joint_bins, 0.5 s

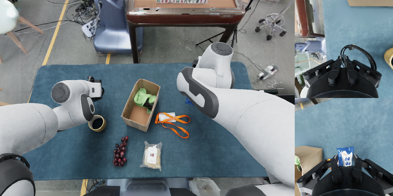R joints 6 17 -6 -117 3 134 -37, 593 -247 166, 0 1 -100, -17 -99 -1, 50. L joints 9 20 -9 -135 -17 185 63, 621 279 123, 49 -2 -87, -87 -3 -49, 9. Camera 250 -20 880, 39 1 -92, 3 -100 0

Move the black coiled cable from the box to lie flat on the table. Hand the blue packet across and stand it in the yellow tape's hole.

128 128 128 128 128 128 128 150 135 165 119 134 130 177 129 0
